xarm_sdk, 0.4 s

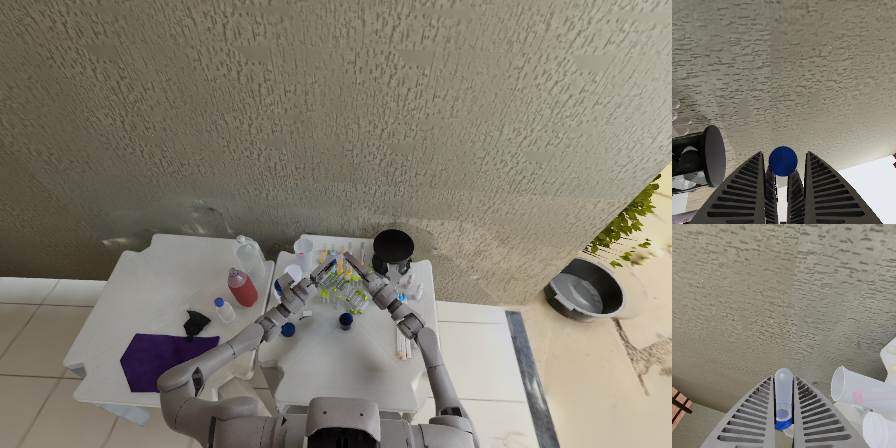R 622 -1 301, 72 68 14, 27 -8 -96, 20. L 603 59 296, 70 -67 24, -27 6 96, 47. Camera -72 -3 1317, 64 4 -76, 4 -100 -2
right.set_servo_cartesian([622.2, -1.3, 301.5, -81.4, -13.6, -48.5])
right.set_gripper_position(141)
left.set_servo_cartesian([602.8, 59.1, 296.2, 75.7, -7.9, 48.4])
left.set_gripper_position(335)

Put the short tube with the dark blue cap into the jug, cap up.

right.set_servo_cartesian([622.2, -1.4, 301.5, -81.4, -13.7, -48.6])
right.set_gripper_position(103)
left.set_servo_cartesian([601.7, 56.5, 293.9, 76.0, -7.9, 48.0])
left.set_gripper_position(345)
